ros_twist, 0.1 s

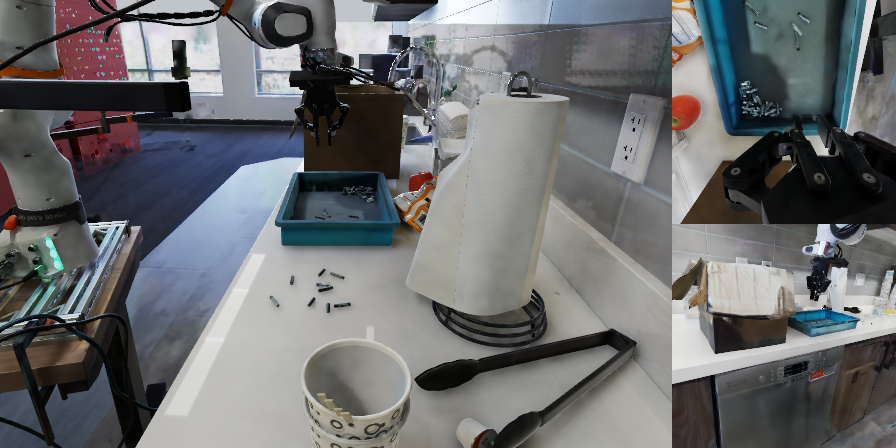R 617 59 160, 6 2 -100, -95 32 -5, 26. Camera 383 -968 380, 23 89 -39, 97 -25 0

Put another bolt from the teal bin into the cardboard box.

twist: {linear: {x: -0.030, y: -0.091, z: -0.096}, angular: {x: -0.07, y: 0.11, z: 0.19}}
gripper: {position: 0.026}
